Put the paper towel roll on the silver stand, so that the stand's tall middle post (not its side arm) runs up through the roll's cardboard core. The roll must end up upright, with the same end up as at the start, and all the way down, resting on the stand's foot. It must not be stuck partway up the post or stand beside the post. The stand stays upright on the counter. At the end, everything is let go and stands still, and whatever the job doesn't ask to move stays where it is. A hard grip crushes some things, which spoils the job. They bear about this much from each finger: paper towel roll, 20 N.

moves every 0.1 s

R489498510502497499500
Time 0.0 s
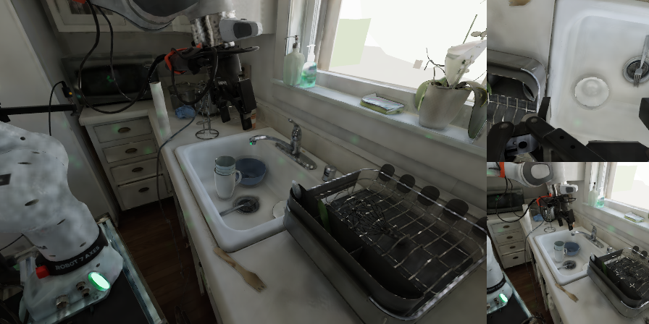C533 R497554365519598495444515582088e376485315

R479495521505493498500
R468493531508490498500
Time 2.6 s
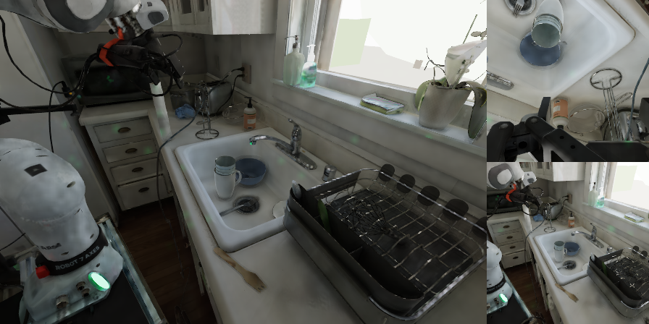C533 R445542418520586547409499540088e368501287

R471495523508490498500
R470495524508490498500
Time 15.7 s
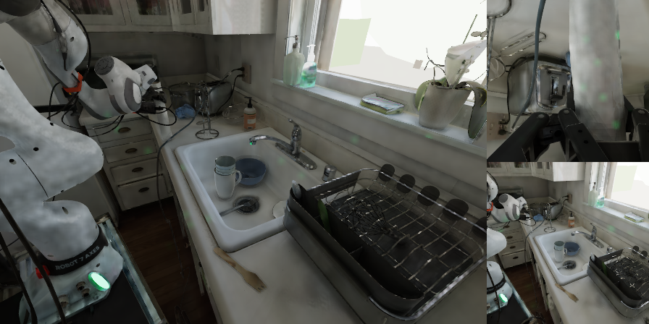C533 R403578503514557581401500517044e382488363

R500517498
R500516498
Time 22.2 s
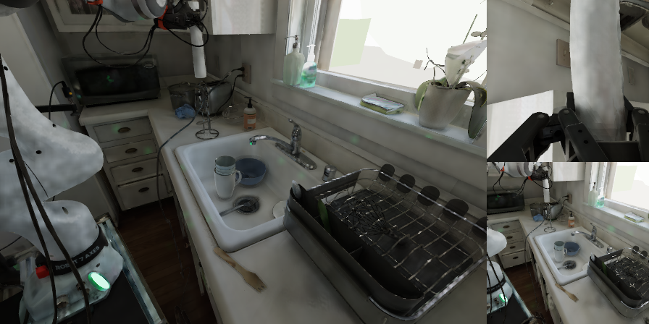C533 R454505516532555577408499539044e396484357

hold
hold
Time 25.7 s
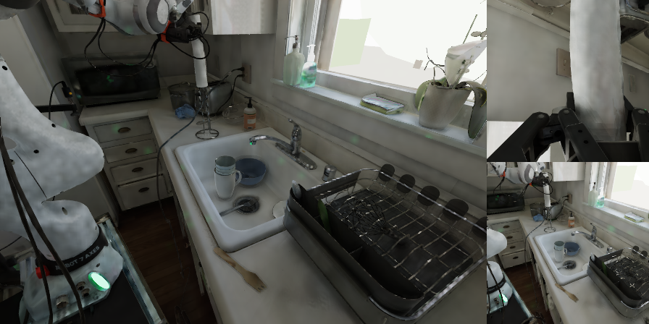C533 R454516517533555577408500540044e394485360

hold
hold
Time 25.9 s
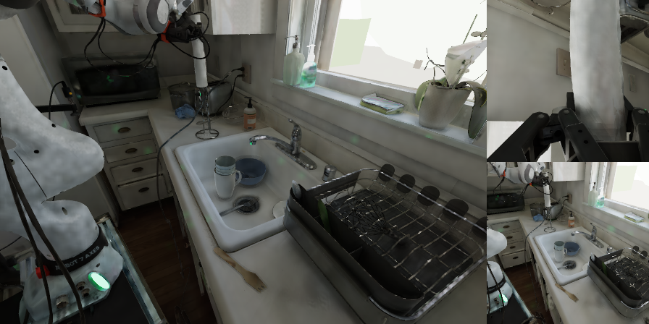C533 R454516517533555577408500539044e394485359

hold
hold
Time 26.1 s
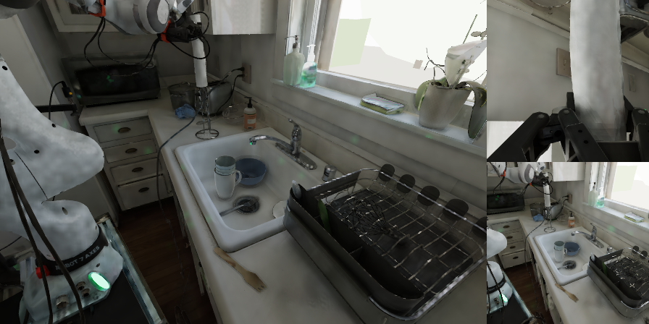C533 R454516517532555577408499539044e394485359

hold
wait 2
R500509500
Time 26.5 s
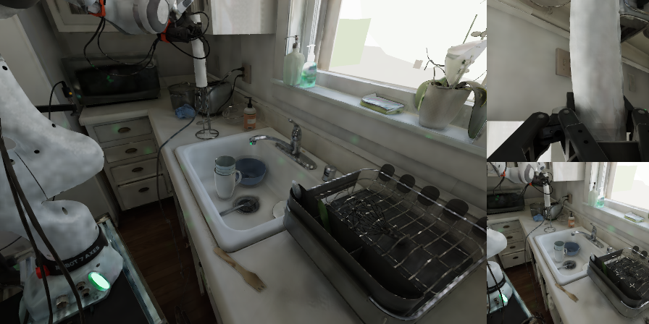C533 R453516517532555577408499539044e394485359

R501517500
R501531500
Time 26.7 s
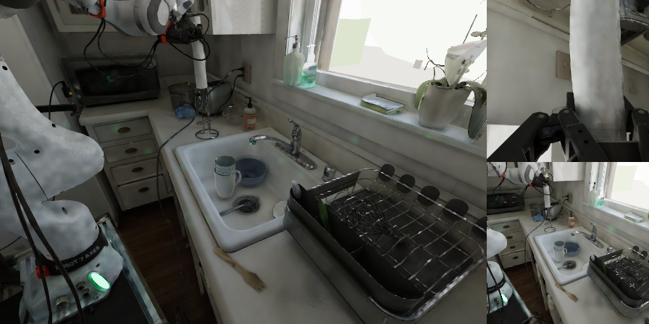C533 R454517516532556576408499539044e394485359

R500540501
R502533502
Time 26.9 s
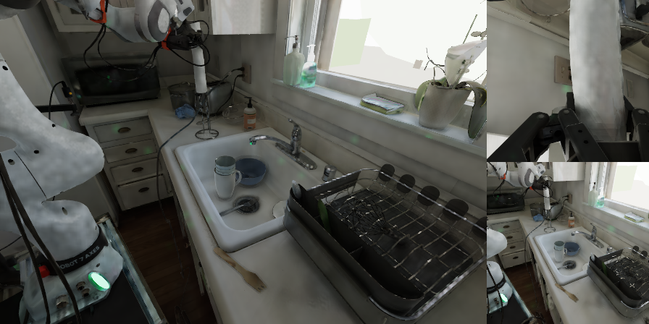C533 R452524516531556576408500538045e394485359

R504536502
R505539503
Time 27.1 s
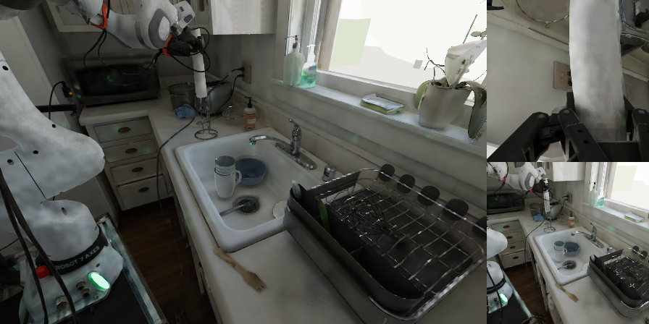C533 R452529516531556577407499538045e394486360

R505531504
R506536504
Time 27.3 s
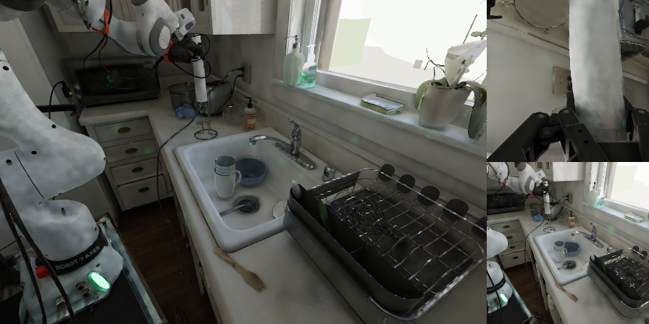C533 R452534516531556577407499538045e393486361

R506540504
R507532504
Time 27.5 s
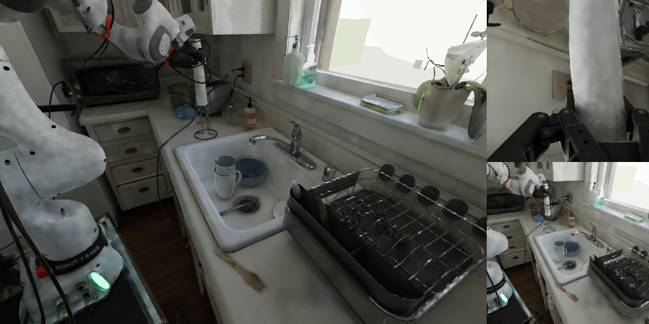C533 R452539516531556577407499538045e393487363

R507537504
R507540504
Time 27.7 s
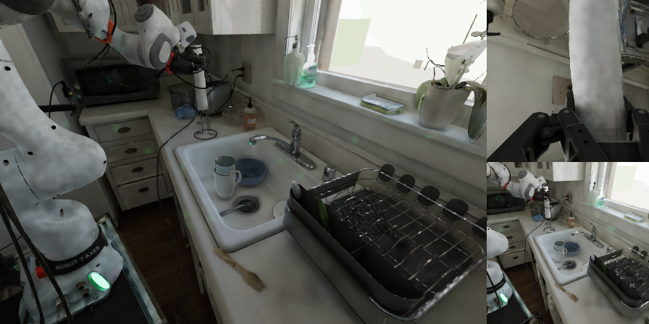C533 R452544516531556577407499538045e393488365

R507531504
R507536504
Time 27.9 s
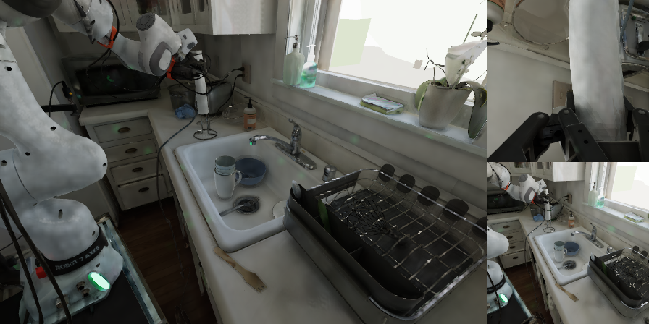C533 R452550516531556577407499538045e394488367

R507539504
R507531504
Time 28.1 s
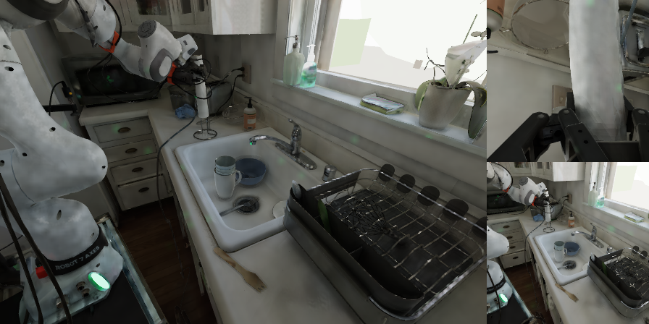C533 R452555516531556577407500538045e394489368

R508536503
R507537504
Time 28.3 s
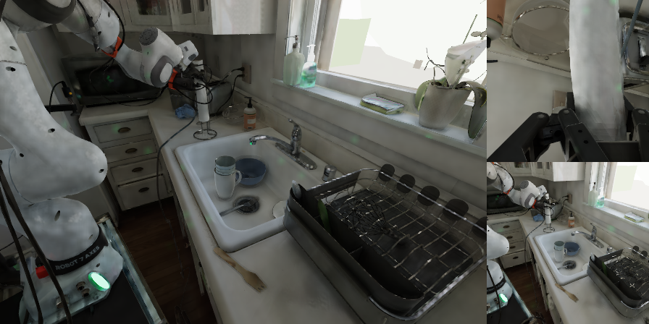C533 R452560516531556576407500538045e396490370

R507532503
R508530503
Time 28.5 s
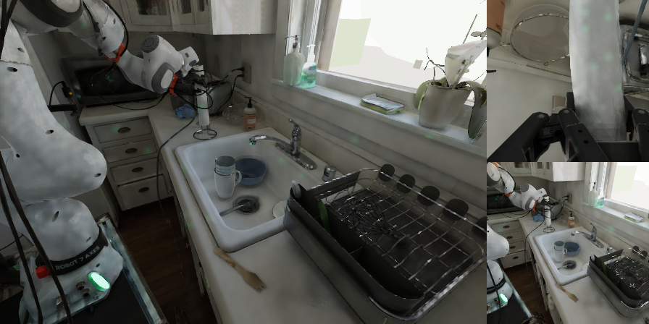C533 R452565516531556576408500538045e397491372

R507526503
R506523503
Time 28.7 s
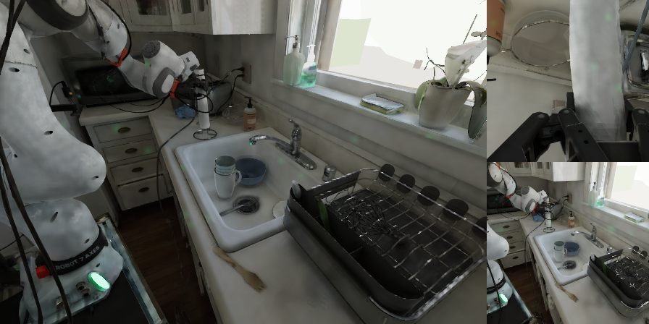C533 R452568516532556576408500539045e398492374

R506520503
R506515503
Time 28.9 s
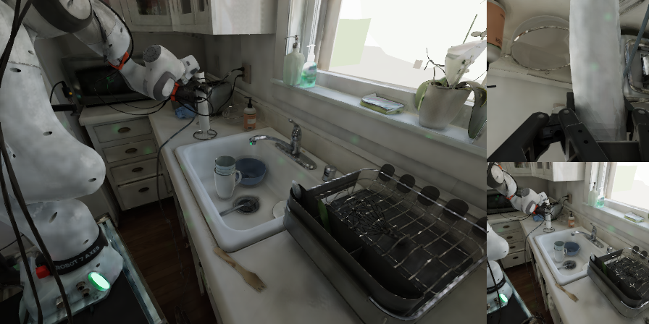C533 R452571516532556576408500539045e399493375

R506512504
R506510504
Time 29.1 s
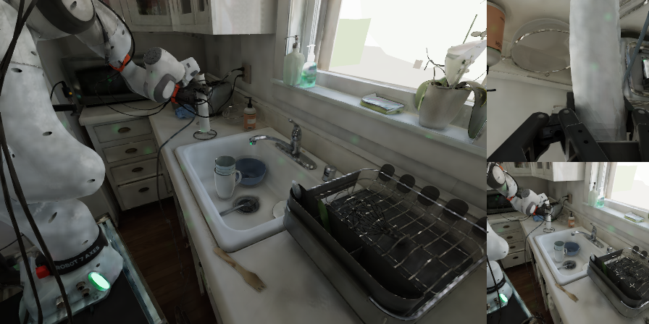C533 R452573516532556576408500539045e400494376

R505510504
R506511503
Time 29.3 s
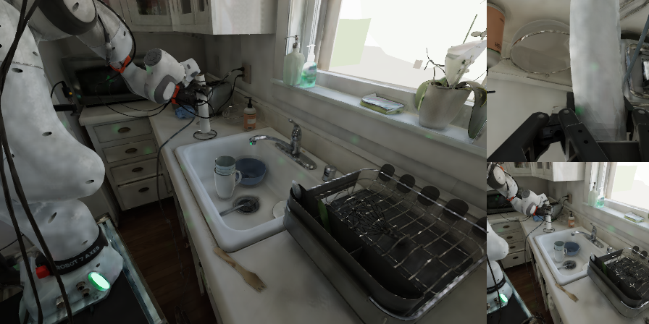C533 R452574516532556576408500538045e400494377

R505512503
R506511503
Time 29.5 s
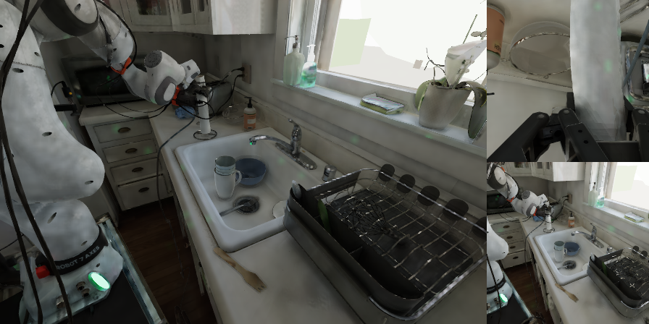C533 R452575516532556576408501538044e400494377

R506509503
R506506503
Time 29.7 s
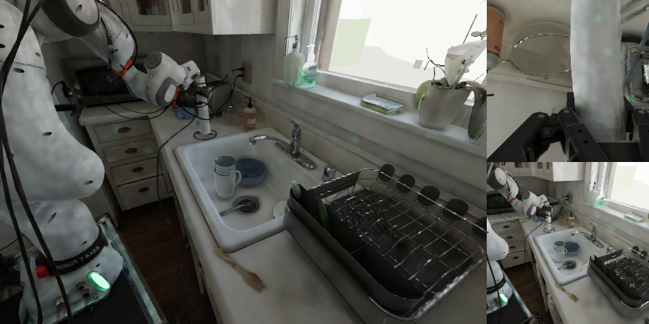C533 R452576516532556576408501538044e401495378

R506505502
R505505502
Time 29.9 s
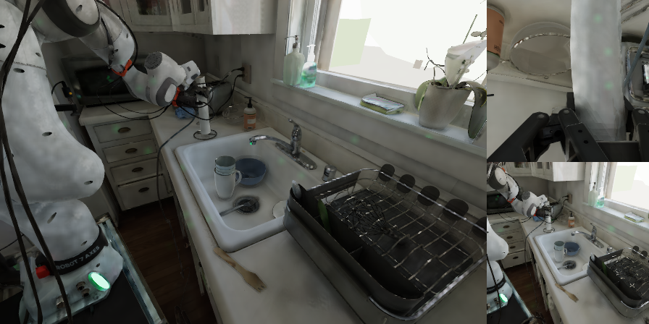C533 R452576516532556576408501538044e401495378

R505505502
R505505502
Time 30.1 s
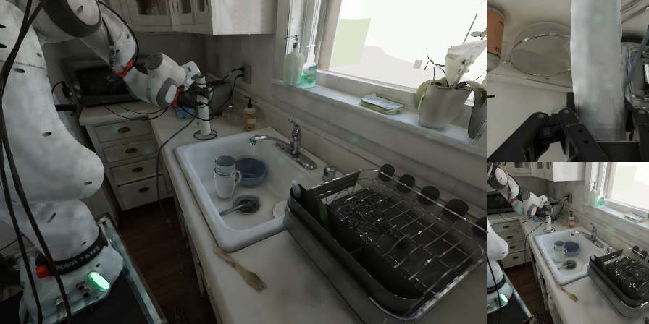C533 R453576516532556577408500539044e401495378

R504504502
R503504501
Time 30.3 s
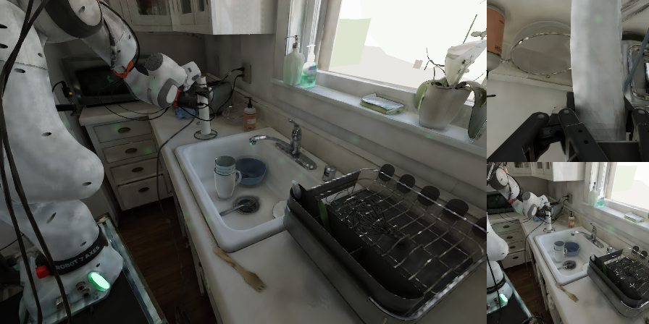C533 R453576516532555577408500539044e402495378

R502504501
R501504501
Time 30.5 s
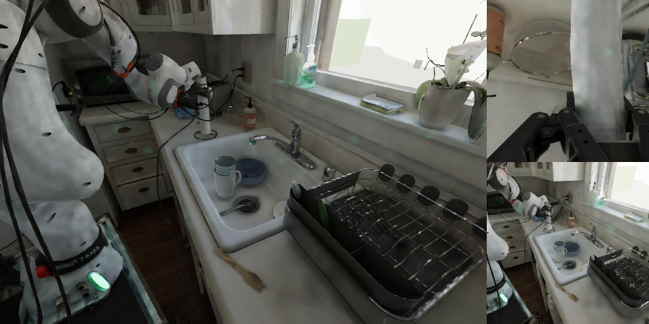C533 R453576517533555577408500539044e402495378

R501504501
R501504501
R501504501
R501504501
R501504500
R501504500
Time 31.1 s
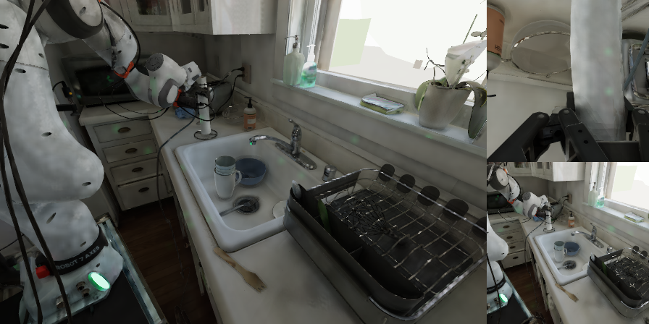C533 R454576517533555577408499539044e402495378

R500504499
R500504499
R500504499499500500536
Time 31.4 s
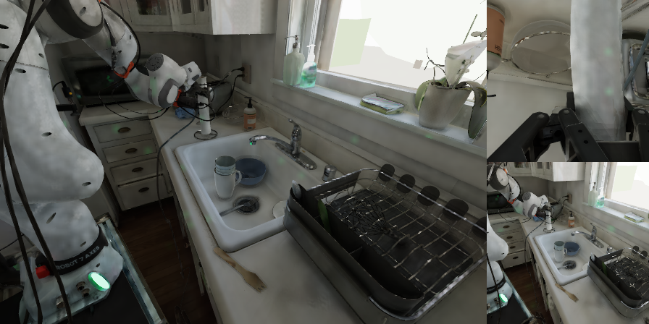C533 R454576517533555577408499539046e402496379

R500504499499500500536
R500503499499500500533
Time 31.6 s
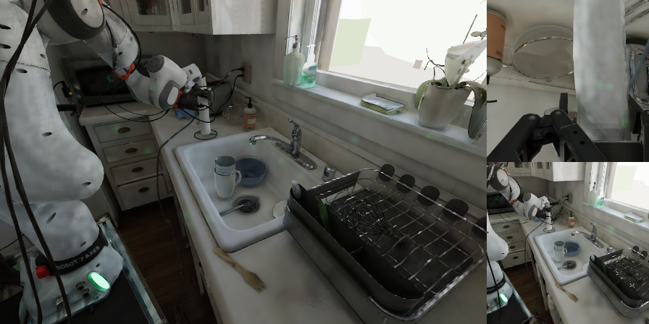C533 R454579516533556576408500540061e402496380

R499495501500499500524
R498487502502499500514
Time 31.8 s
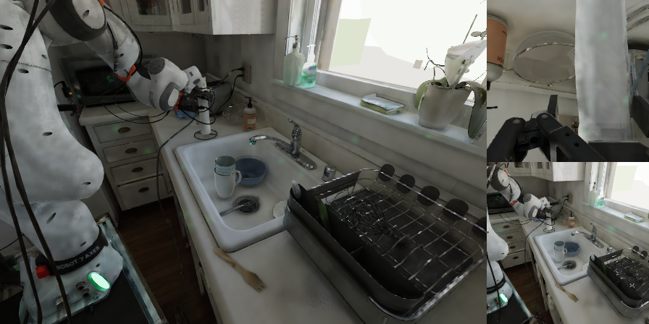C533 R454581517533557576408500540078e402497380

R498485502502499500505
R498487500
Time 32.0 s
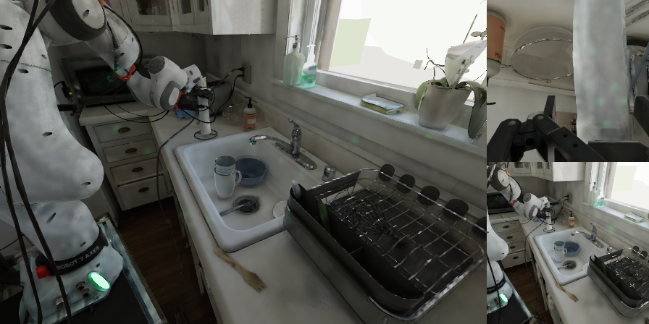C533 R454579517533556576408500539080e402496380

R498491498
R498496498
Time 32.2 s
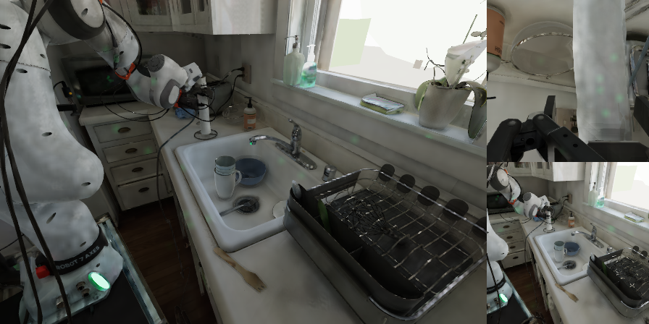C533 R454577517533555577408500539080e402496379

R498500497
R498503497
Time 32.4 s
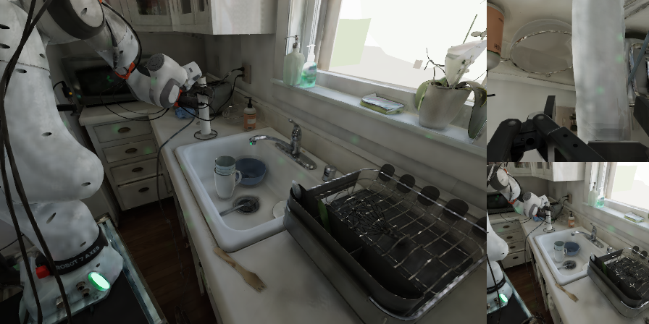C533 R454576518532555577408500539080e402496379

R499504497
R499504497
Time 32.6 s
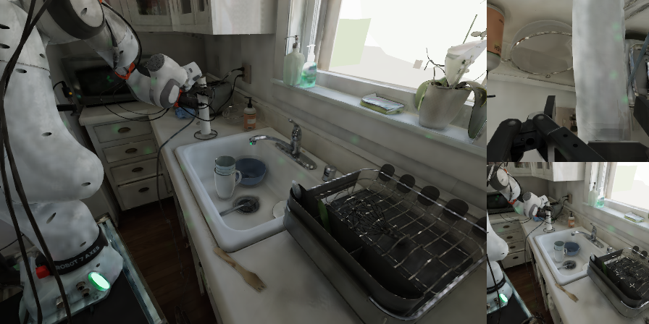C533 R454577517532555577408500539080e402496379

R492492482
R486479467
